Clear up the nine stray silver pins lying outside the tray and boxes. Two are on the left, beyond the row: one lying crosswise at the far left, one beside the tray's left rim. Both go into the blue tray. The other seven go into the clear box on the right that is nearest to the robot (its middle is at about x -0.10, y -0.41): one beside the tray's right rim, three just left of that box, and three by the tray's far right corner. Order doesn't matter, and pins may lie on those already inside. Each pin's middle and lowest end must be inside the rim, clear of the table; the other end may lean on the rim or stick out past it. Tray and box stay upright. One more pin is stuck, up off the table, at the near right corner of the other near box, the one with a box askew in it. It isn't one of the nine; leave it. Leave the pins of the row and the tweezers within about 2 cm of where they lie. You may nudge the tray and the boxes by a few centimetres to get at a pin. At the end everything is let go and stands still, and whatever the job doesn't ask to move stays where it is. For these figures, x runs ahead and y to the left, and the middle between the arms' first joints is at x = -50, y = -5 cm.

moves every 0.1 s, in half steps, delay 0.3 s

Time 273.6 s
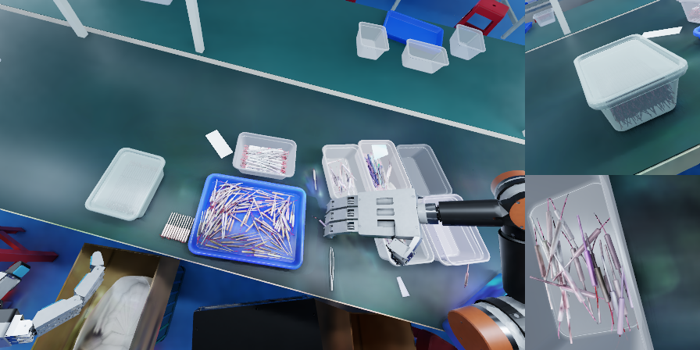C564 R587638268564576488550447432139e635610228 L394632254494535593600499506107e365617183

hold
hold
hold
R500502500
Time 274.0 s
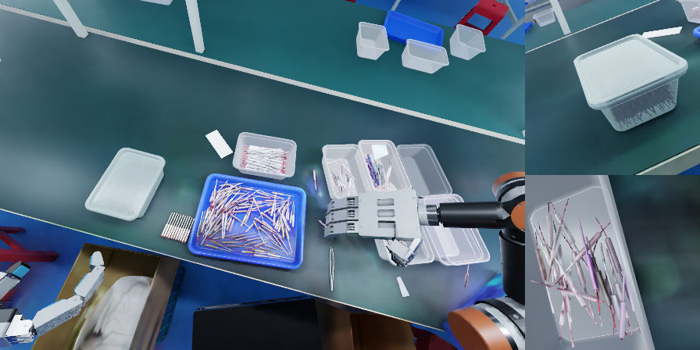C564 R587638268564576487550447432139e634610227 L394632254494535593600499506107e365617183

R500500500
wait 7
R495498503502498503500e495502499
R479488512505492513500e482506497
R458476520512488523500e465508495
R441470526515484533500e451512492
R433468528518482538500e440512489
R429466526517484541500e436510487
R430470518516486539500e437508484
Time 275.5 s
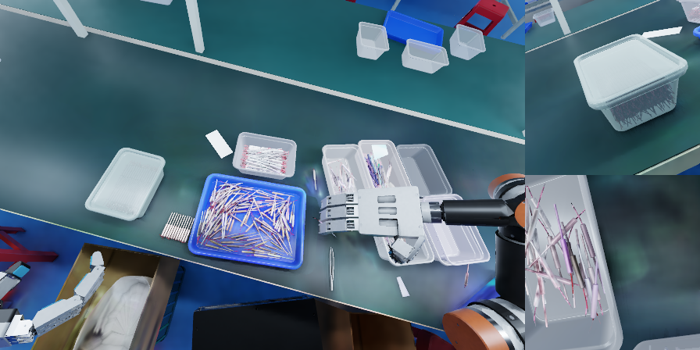C564 R578633273548587502566465433139e626612226 L394632254494535593600499506107e365617183

R436476514514488536500e443506483
R450484509510492529500e454504485
R467490503506496518500e472502491
R486496499501498506500e489500497
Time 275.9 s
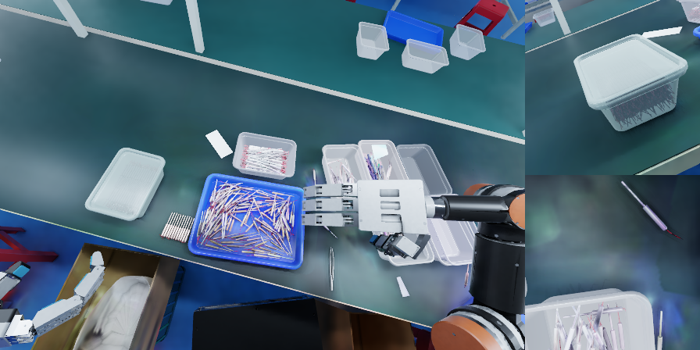C564 R565627277525595517578491438139e617614223 L394632254494535593600499506107e365617183

hold
hold
hold
hold
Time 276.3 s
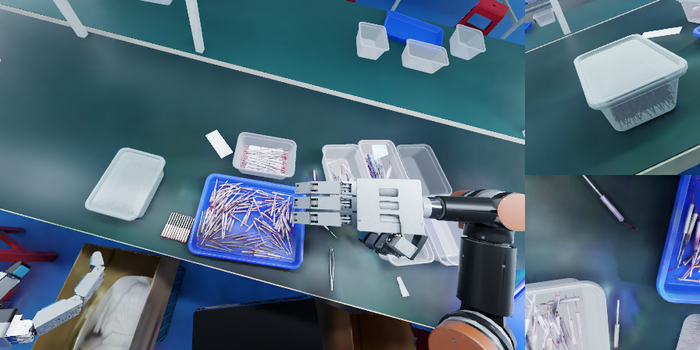C564 R561626278517597519579498439139e612614222 L394632254494535593600499506107e365617183

R498500501e501502497
R496502505503504501500e501504495
R491502508505506504500e501510486
R485504509507508508500e502514480
R480506514508512509500e504520475
R476506514508514509500e505522469
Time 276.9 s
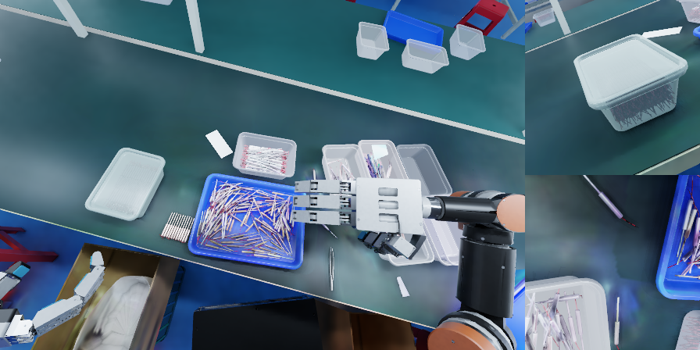C564 R560626279516596521577502437139e612616219 L394632254494535593600499506107e365617183

R473506514509516511500e505524465
R473504514510518513500e505526457
R474502511509518515500e505526453
R475500508509520515500e504526449
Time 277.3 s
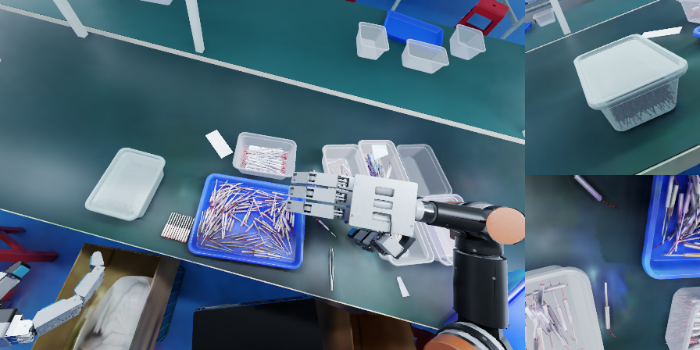C564 R554627283510596527569513428139e613620212 L394632254494535593600499506107e365617183

R475500505507522517500e505526441
R478500502506524518500e505524439
R482500497502526520500e505522434
R485500490501526521500e504520432
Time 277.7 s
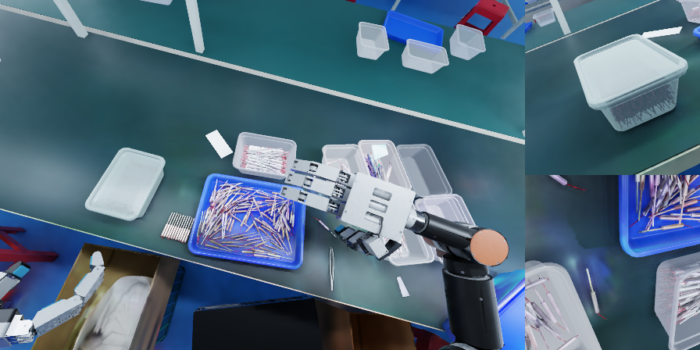C564 R549626285503594533554526420139e614625201 L394632254494535593600499506107e365617183

R487504487500526519500e504516432
R493508483494526517500e504512432
R498512478490528518500e504508432
R504516475489528516500e503506431
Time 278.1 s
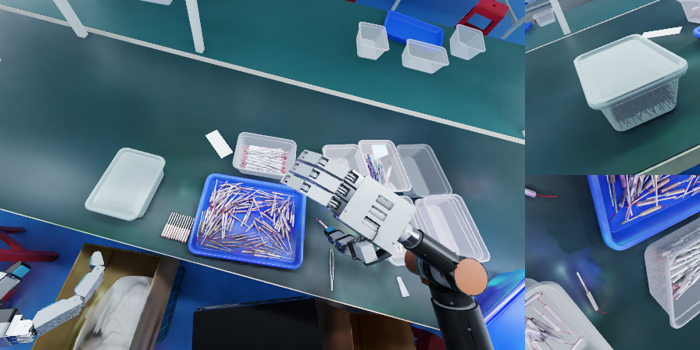C564 R547625285497594534534533412139e615629189 L394632254494535593600499506107e365617183

R505524469483526515500e501502432
R507530465480526514500e501498434
R510534462481526511500e503496435
R511540456478524511500e503494438
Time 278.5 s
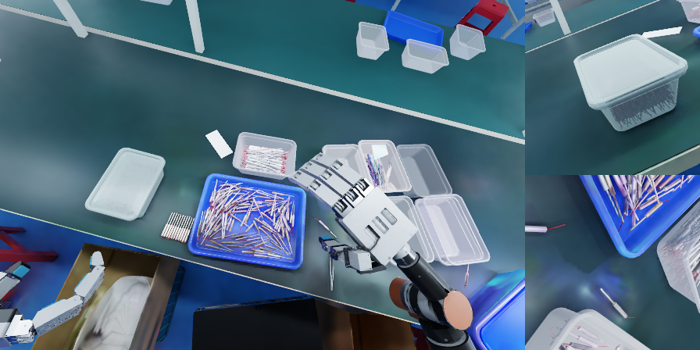C564 R548629279491596525508526404139e615630173 L394632254494535593600499506107e365617183

R510542454476522510500e504492444
R509542453476520507500e510492454
R512542453478518502500e505490457
R507540454477514504500e500490461
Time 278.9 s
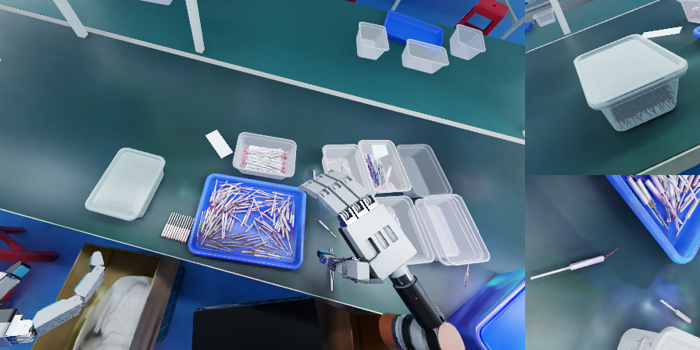C564 R551637270487598511488510401139e615629160 L394632254494535593600499506107e365617183

R505534457481510504500e501490467
R506528466484510500500e501492474
R503522473488506500500e499494482
R499512482494502501500e500496488
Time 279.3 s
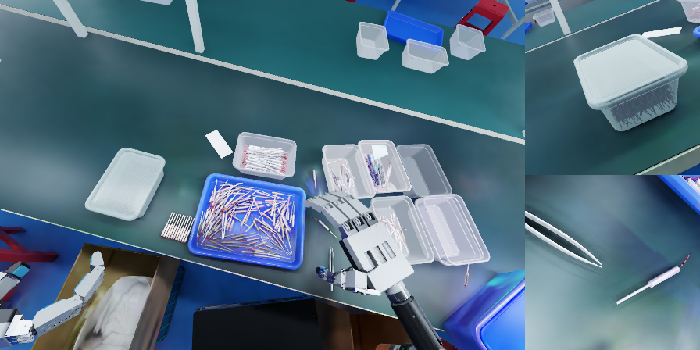C564 R553644262485599499479496402139e616627154 L394632254494535593600499506107e365617183

R501506495e501498497
hold
hold
hold
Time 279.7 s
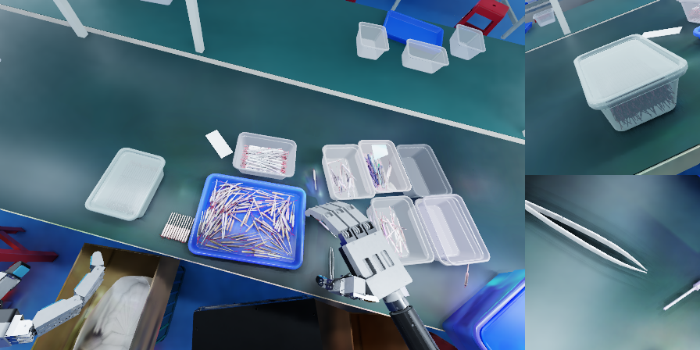C564 R553647259485599494476490403139e616626151 L394632254494535593600499506107e365617183

hold
R512502500496494498490
R523506503494488497490
R521504504493488500491e585524561
R523504503492488498491e592520569
R514512501498490497500
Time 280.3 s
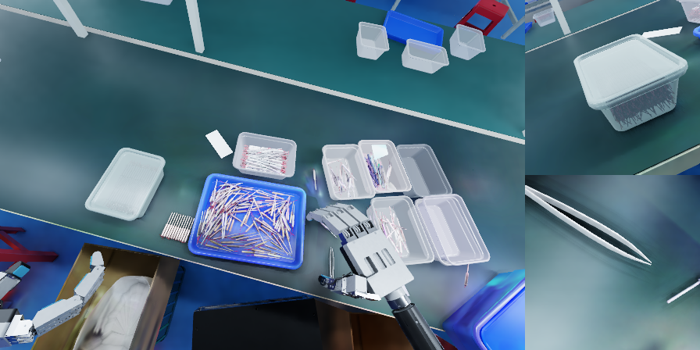C564 R556648259487599491480488403125e621627154 L394632254494535593600499506107e365617183

R504518495
R507518491
R510512489
R512508488e520498495
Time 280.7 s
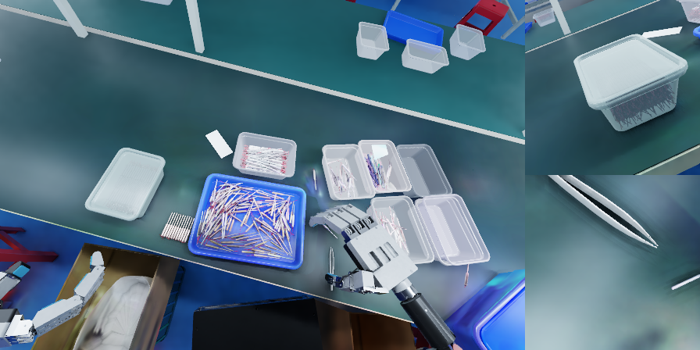C564 R559650259488599487486486402115e632630161 L394632254494535593600499506107e365617183

R512508488e524498497
R516506488
R518504487500502500500
R516504479498518501500
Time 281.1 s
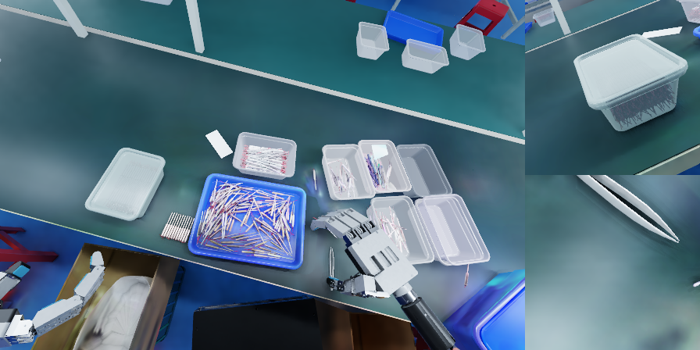C564 R561652256488598487486486402117e633629156 L394632254494535593600499506107e365617183

R513502471498532501500
R509502469498534501500e463478441
R510504471498532501500e496486470
R510506471501530495500
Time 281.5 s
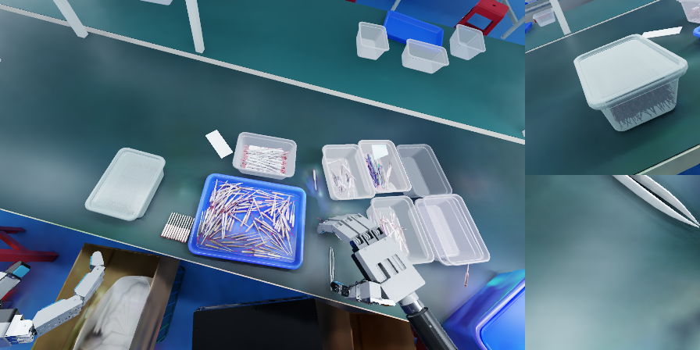C564 R564652252485598489470485406118e629626148 L394632254494535593600499506107e365617183

R505508469502530492500
R502508468504530491500e482492492
R503508470506532490500e479496503
R499506479502520492500
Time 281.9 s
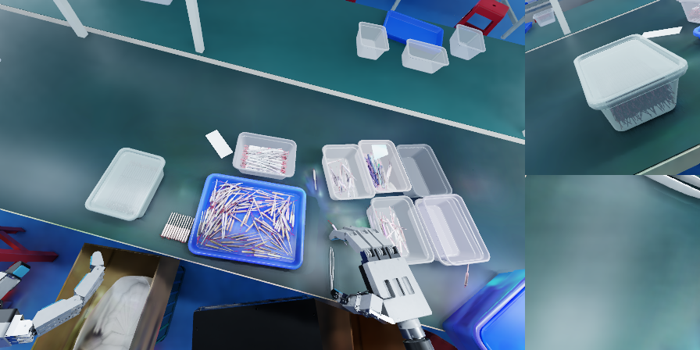C564 R566653246486599494448488416119e623623141 L394632254494535593600499506107e365617183

R496502489501508497500
R498498497e508508518
R499494498e516512523
R498482501
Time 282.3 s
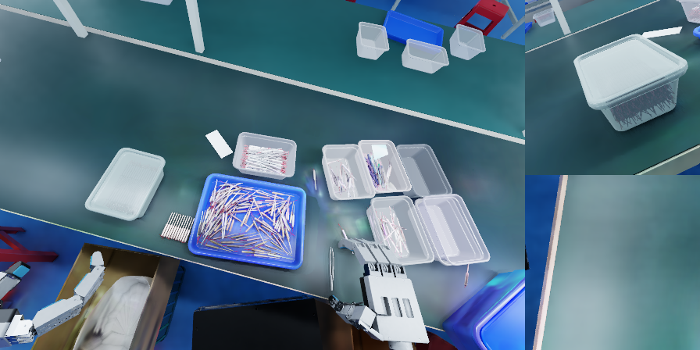C564 R567654242490599497437492423118e620622141 L394632254494535593600499506107e365617183

R500474500
R502458508502494499500
R505446516504486500500e528514523
R509468520507482500506e555520537
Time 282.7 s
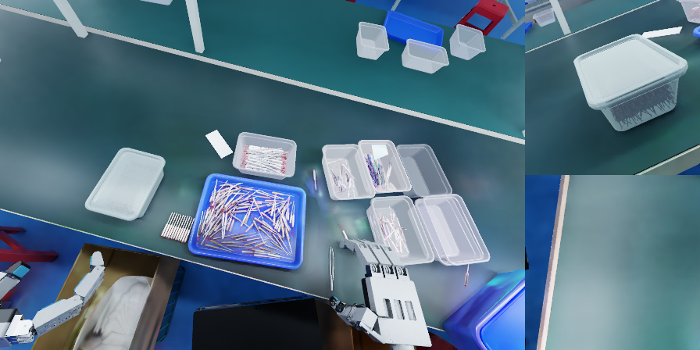C564 R567650243491600498438493422118e623624143 L394632254494535593600499506107e365617183

R509490523509480499507
R508500514504490500500
R505500504
hold
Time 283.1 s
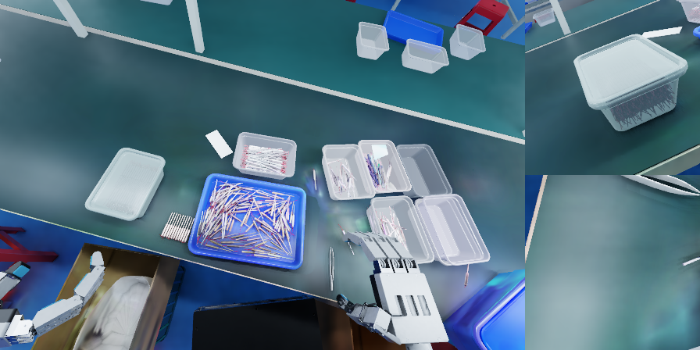C564 R568644246491600501447496415121e628625146 L394632254494535593600499506107e365617183

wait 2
R498504515495492503496
R495506531490484506500
R497518534490484506500
R497532530491486505500
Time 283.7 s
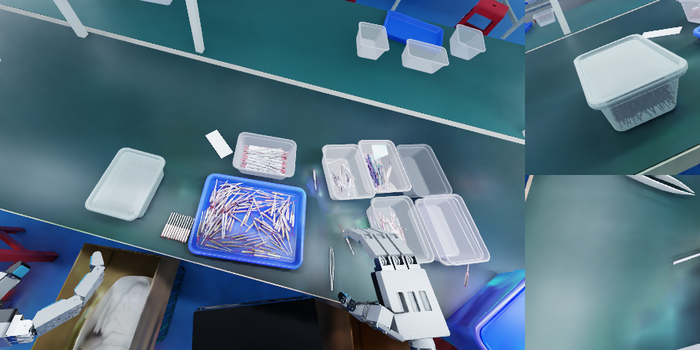C564 R568645248490600499450494413122e631626149 L394632254494535593600499506107e365617183

R501530513495494503500
R503522498
R505516488e520498502
R505512485e521498499
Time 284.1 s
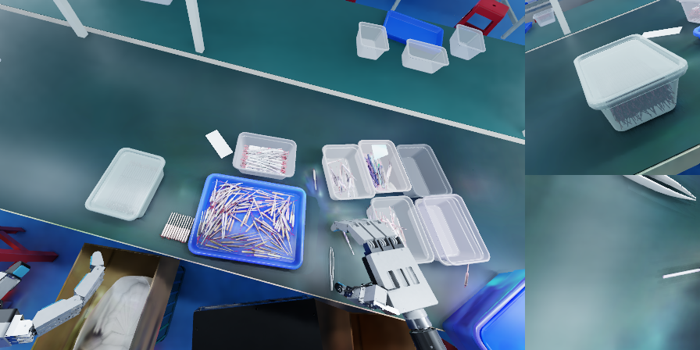C564 R568650253486599492459487410120e635628153 L394632254494535593600499506107e365617183

R505508485
R507506484
R507506480
R506508478
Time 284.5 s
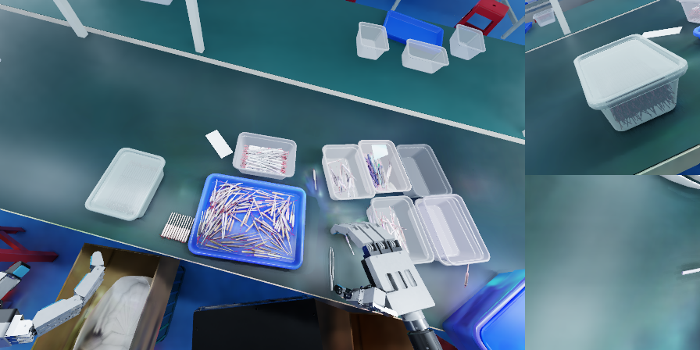C564 R569652251487599492459487410121e638627153 L394632254494535593600499506107e365617183

R501508469500512493500
R495506461500522488500
R487506454500524493500
R488506456500524493500
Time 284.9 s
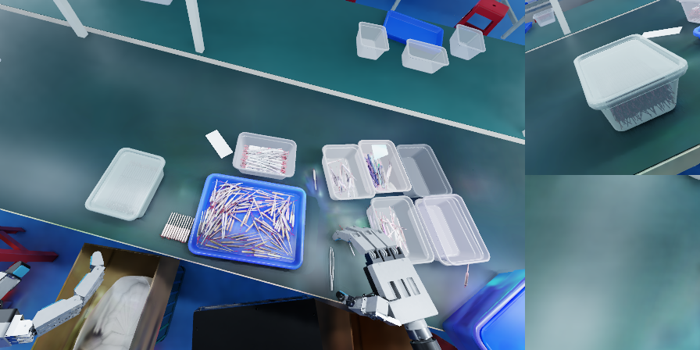C564 R570654246489599493454489412121e637626149 L394632254494535593600499506107e365617183

R486510457508524493500
R486514457514524496500
R493520453519514496500e494500501
R500522449521506497500e513502506
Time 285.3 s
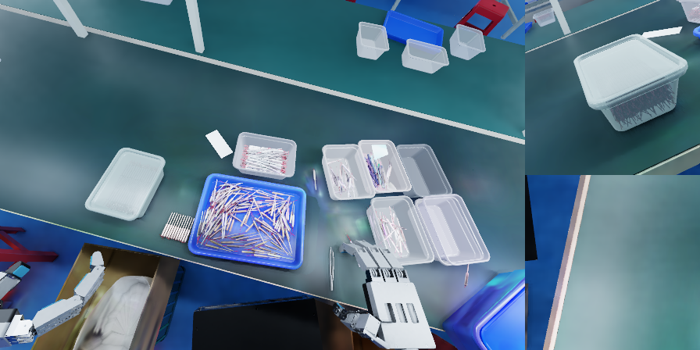C564 R568655236493600499436495423121e628624143 L394632254494535593600499506107e365617183

R503514466514502496500
R501508483507500496500
R500500493
R501496497
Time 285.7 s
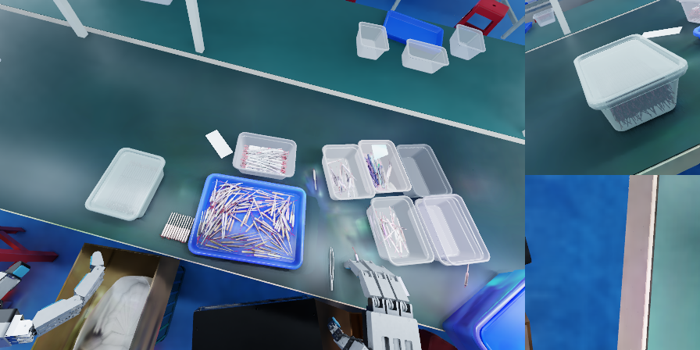C564 R567658228495599511432505427120e626623142 L394632254494535593600499506107e365617183

R500484500
R500474500e507504508
R504458507502492503500e529506510
R508444514505484504500
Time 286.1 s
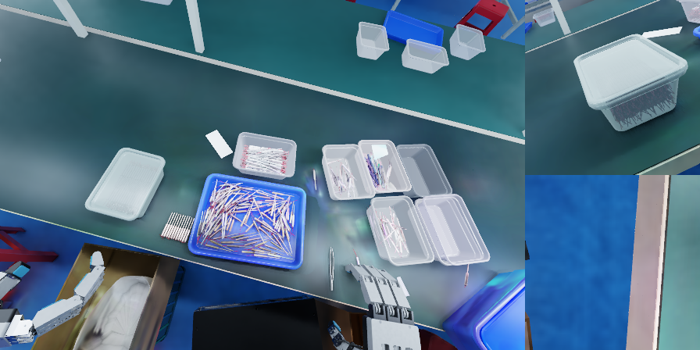C564 R568657227496599513432507427119e628623142 L394632254494535593600499506107e365617183

R517464518506482503505
R519490521509480504505
R513500513505488501500
R505500504
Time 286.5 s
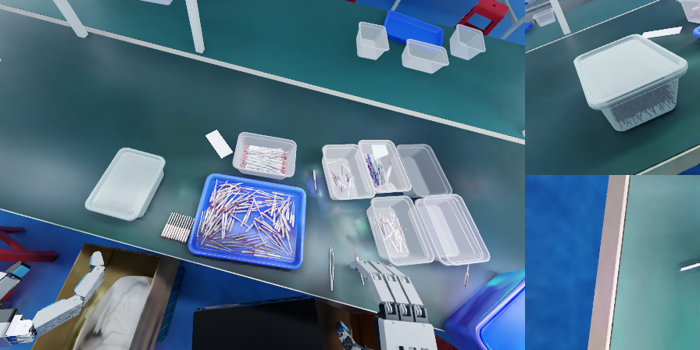C564 R570648230492598516441508420121e635624144 L394632254494535593600499506107e365617183

hold
hold
hold
Re499500498
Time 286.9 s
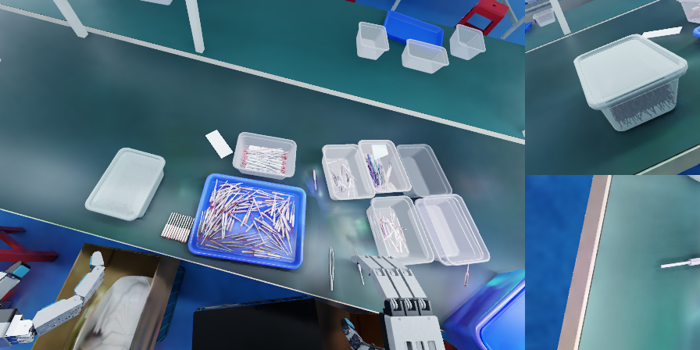C564 R571648231491598516444509418121e641624145 L394632254494535593600499506107e365617183

R499500503498496501500e502496492
R496502505494492501500e506494487
R495502508490490503500e508492482
R495498508490486506500e512488474
R499496505490484506500e517484469
R502494503490482506500e517482466
R505490501492480507500e516480465
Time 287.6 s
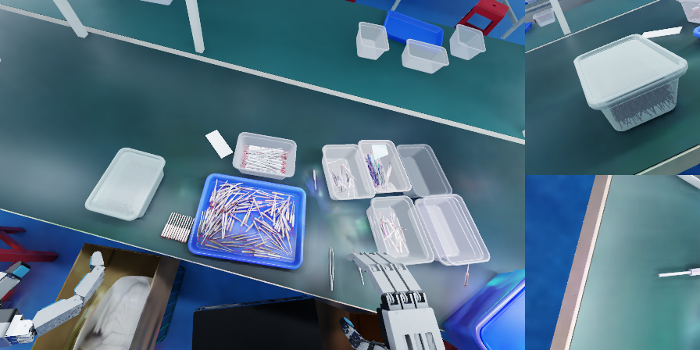C564 R569648233487599509452501412122e643622141 L394632254494535593600499506107e365617183

R511486498492480507500e516478465
R514486496492482502500e516478468
R514484492494482501500e513480471
R514484489497482502500e513480471
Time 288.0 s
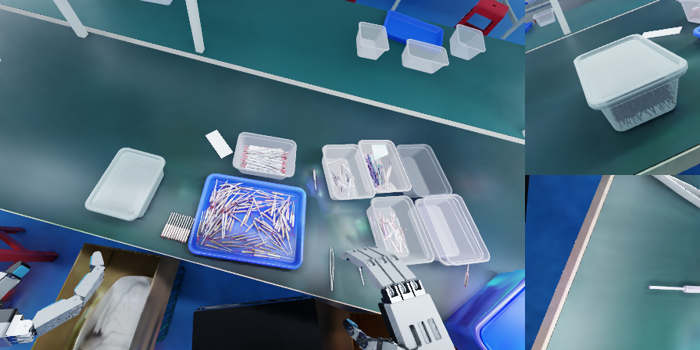C564 R570646233481598501464494407122e646619135 L394632254494535593600499506107e365617183

R516486488498486501500e512482477
R513490490497490499500e509486483
R508494493497494499500e503492489
R503498498e501496495
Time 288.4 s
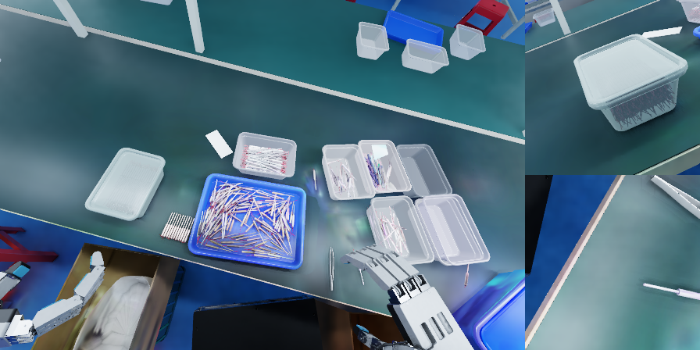C564 R572643231480598496475491404122e648615130 L394632254494535593600499506107e365617183

hold
hold
hold
hold
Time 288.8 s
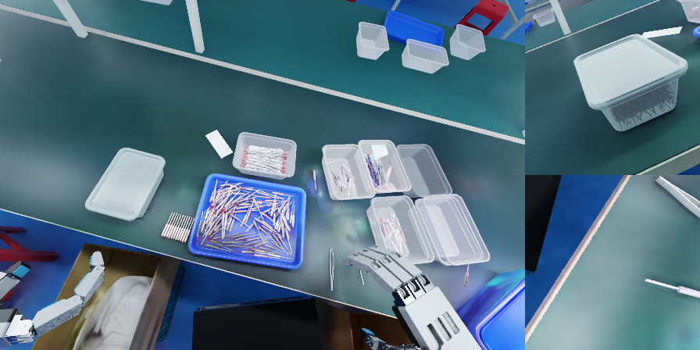C564 R573642230481598495477490403122e649614129 L394632254494535593600499506107e365617183

hold
hold
hold
R499530503500500500494
R499560505500500500494
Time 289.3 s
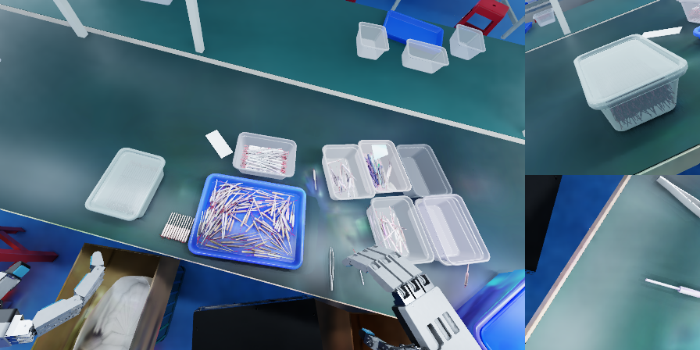C564 R573642230481598494478490403122e650614130 L394632254494535593600499506107e365617183

R500548500
R501528495
R502518487
R502512485
R501508483
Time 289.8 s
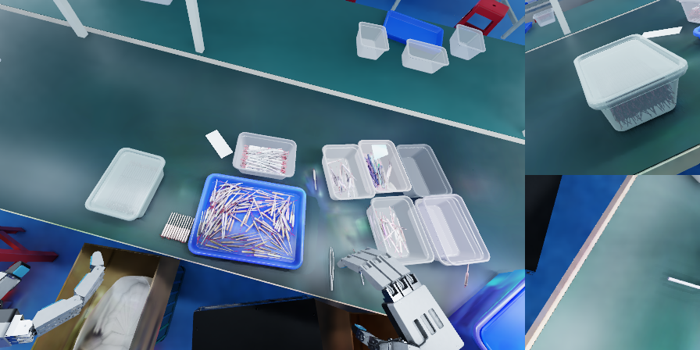C564 R573651230480598494477490403116e655615134 L394632254494535593600499506107e365617183

R501506483
R502508480
R503510477
R490514467505514497500
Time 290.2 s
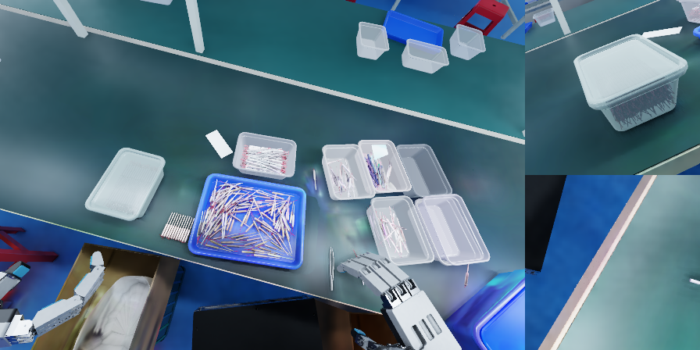C564 R574653226481598495477490403118e657614133 L394632254494535593600499506107e365617183

R477516458509526492500
R470514453507528491500
R469510456505528492500
R468506458502528496500
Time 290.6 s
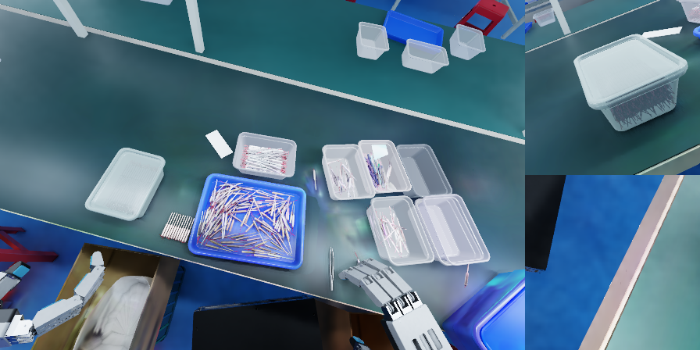C564 R572655221484599501467496406119e652612130 L394632254494535593600499506107e365617183

R468504461499528498500
R467502464496528498500
R467500464496526500500
R477498477496518500500
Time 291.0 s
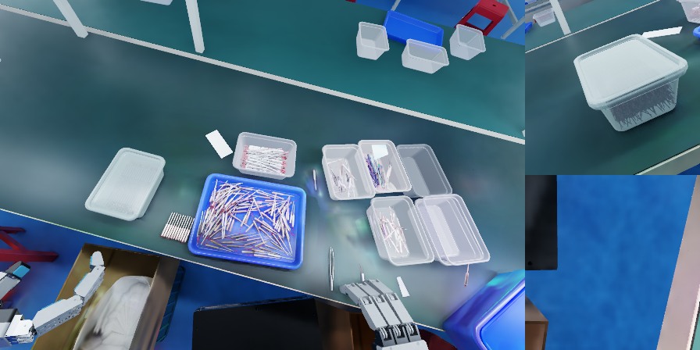C564 R566657212489599506448500415119e634610122 L394632254494535593600499506107e365617183

R487500489497508499500
R495498496e502514515
R499496498e513518518
R497484499
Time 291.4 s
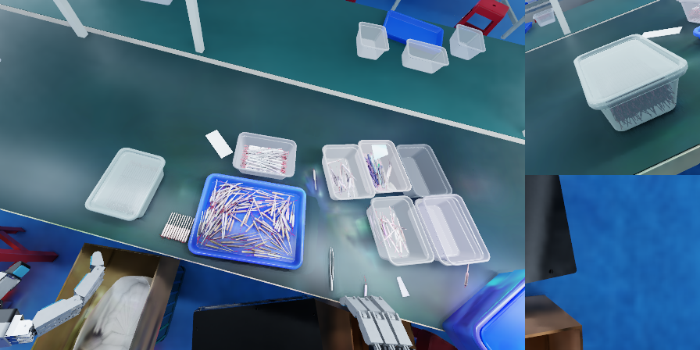C564 R562657207490599506436498423119e622607120 L394632254494535593600499506107e365617183

R497472499
R525466522503496498489
R552464544507492496488e564518513
R568478555511490496489e579526528
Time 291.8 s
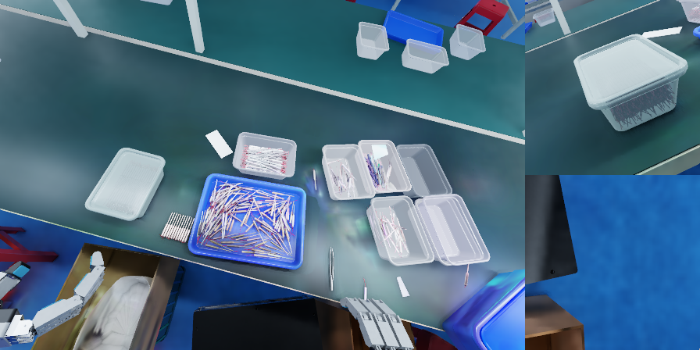C564 R561653207491599505436498423117e625609122 L394632254494535593600499506107e365617183

R568492560511490496491
R572508559509490492480
R570518559510490494485
R541512534507494496500
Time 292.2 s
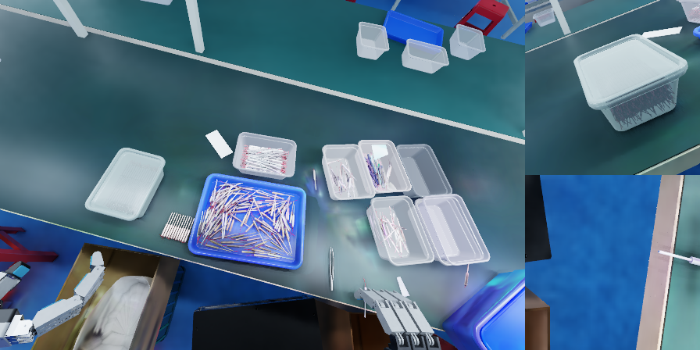C564 R576649219493599512443506418087e639612125 L394632254494535593600499506107e365617183

R512502509
hold
hold
hold
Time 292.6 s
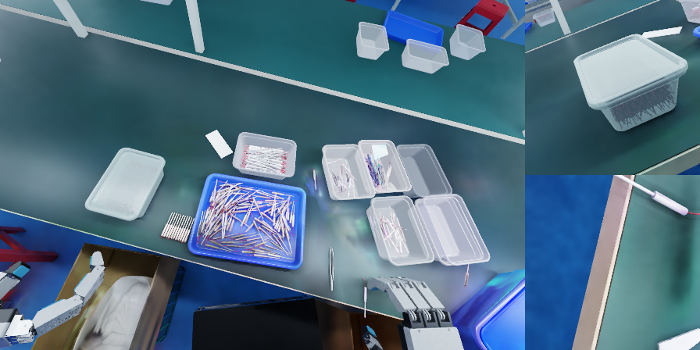C564 R583651225495599515446510417075e647614129 L394632254494535593600499506107e365617183

R501502502
R499504503
R499504503
R502504503
R502504503
R500504504
R500504504
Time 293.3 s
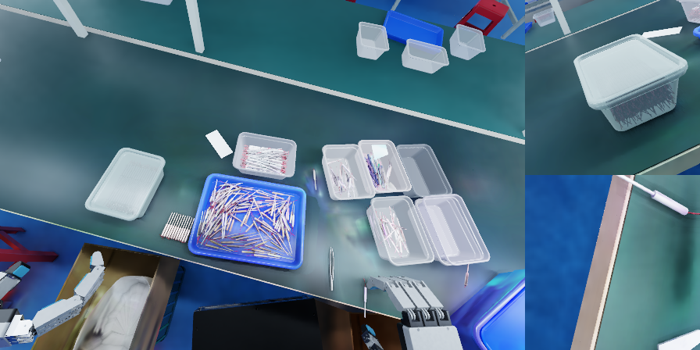C564 R583652226495599516446510417075e647614130 L394632254494535593600499506107e365617183

hold
hold
R499504503
R500504504
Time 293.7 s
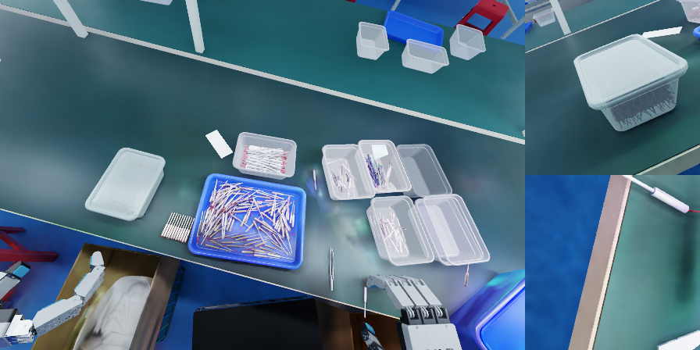C564 R583652226495599516446511417075e647615130 L394632254494535593600499506107e365617183

R502504503
R501504502
R499504503500502500500
R500504504
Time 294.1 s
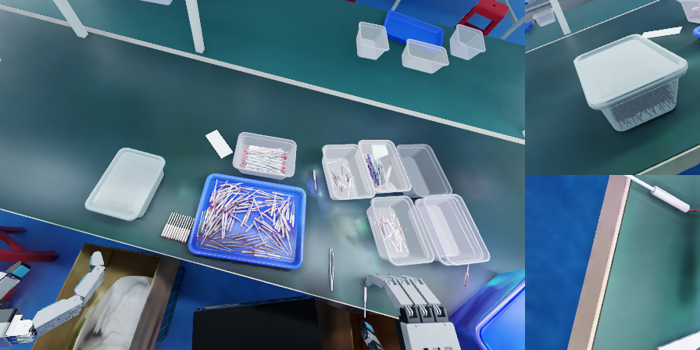C564 R583653227495599515446510417075e647615131 L394632254494535593600499506107e365617183

R500502504
R501504502
R500504500
R500504500
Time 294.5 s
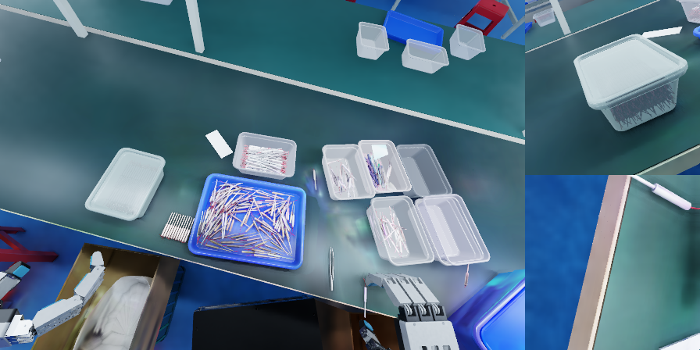C564 R583654228495599516445510417075e646616131 L394632254494535593600499506107e365617183

R500506500
R500506500
hold
R500502500
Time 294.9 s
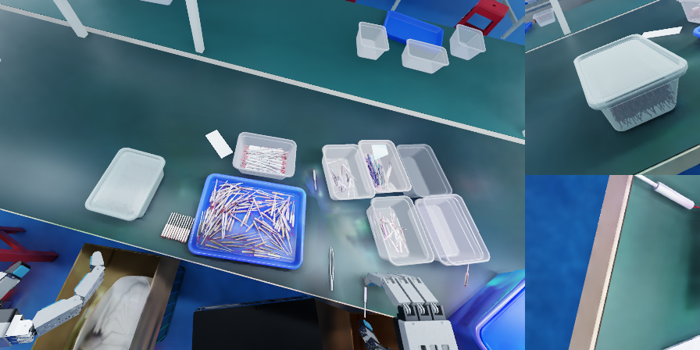C564 R583655228495599515445510417075e646616131 L394632254494535593600499506107e365617183

R500504500
hold
R500504500
R500506500
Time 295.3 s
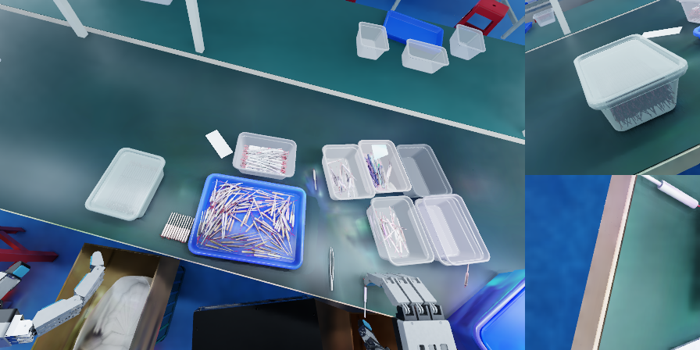C564 R583655228495599515445510417075e646616132 L394632254494535593600499506107e365617183

R500504500
R500504500
R500504500
R500504500
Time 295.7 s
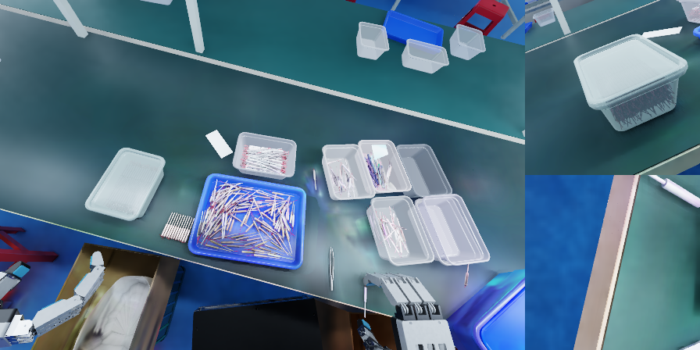C564 R583656228495599515445510417075e646616132 L394632254494535593600499506107e365617183

R500504500
R500504500
R500504500
R500500500
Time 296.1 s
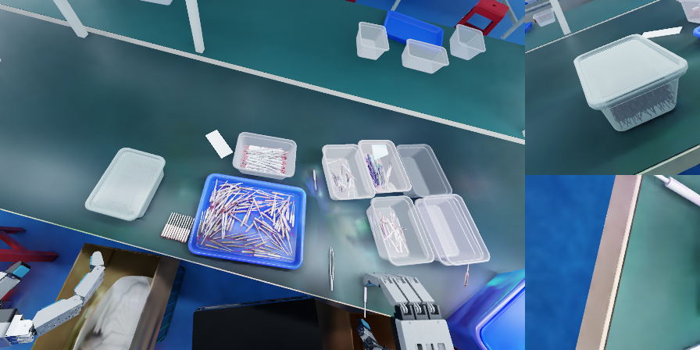C564 R583657228495599516445510417075e646616132 L394632254494535593600499506107e365617183

hold
hold
hold
R500500500500500500477
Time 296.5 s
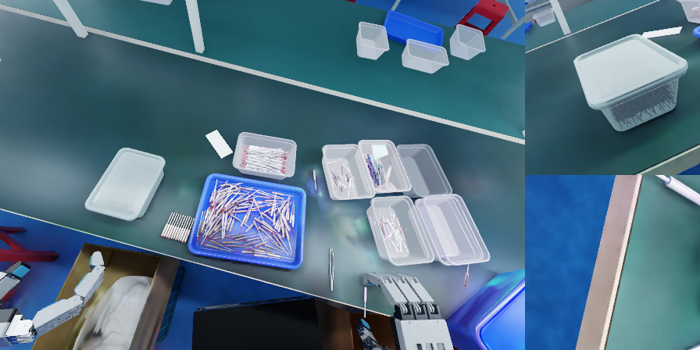C564 R583657228495599516445511417075e646616132 L394632254494535593600499506107e365617183

R500500500500500500477
R501500502500500500491
R500502500500500500495
hold
